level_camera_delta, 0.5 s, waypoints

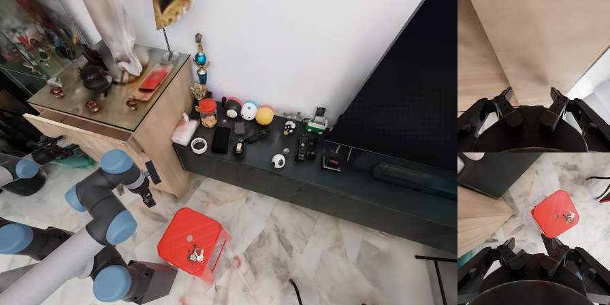R -333 788 278, 1 100 -1, 52 -2 -86, 85. L -788 793 554, 80 -6 60, -2 -100 -8, 85. Camera 1122, 0 85 53, 100 0 0

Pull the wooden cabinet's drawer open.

R500500500 L489498466501500500499
